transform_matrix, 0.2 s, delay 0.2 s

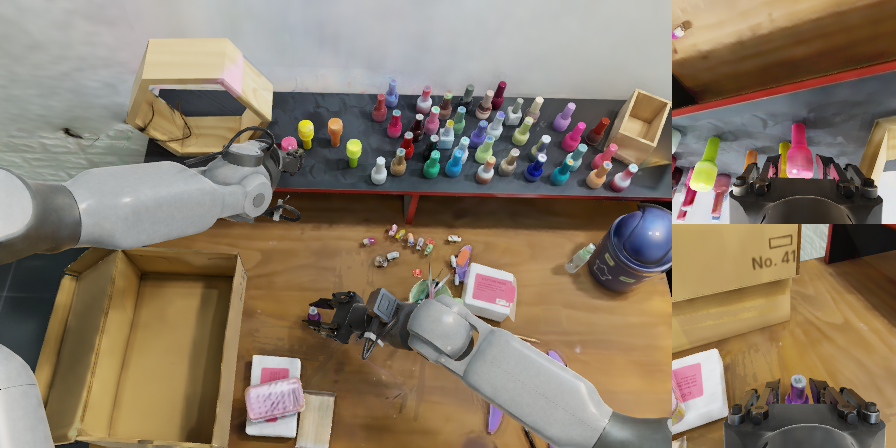R 421 44 55, 26 70 -67, 94 -35 -1, 35. L 699 90 201, 68 -18 -71, 27 96 1, 42. Camera 109 -12 1076, 44 1 -90, 2 -100 0
right matrix: 0.236 0.938 0.255 0.421 0.624 -0.348 0.700 0.044 0.745 -0.006 -0.667 0.055; gripper: 0.035
left matrix: -0.686 0.270 0.676 0.699 0.199 0.963 -0.183 0.090 -0.700 0.009 -0.714 0.201; gripper: 0.042

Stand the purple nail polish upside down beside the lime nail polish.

right matrix: 0.236 0.937 0.256 0.423 0.624 -0.348 0.700 0.044 0.745 -0.005 -0.667 0.055; gripper: 0.000
left matrix: -0.687 0.268 0.675 0.691 0.198 0.963 -0.182 0.092 -0.699 0.008 -0.715 0.211
